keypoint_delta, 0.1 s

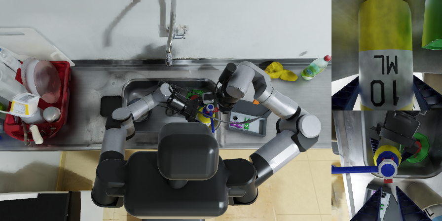R 247 952 355, -12 99 -1, -5 0 100, 29. L 215 1105 350, 84 45 -29, 33 0 94, 88. Camera 1218, 0 94 33, 100 0 0

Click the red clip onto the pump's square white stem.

R499497499502500497501500506 L500500500487500462513500538
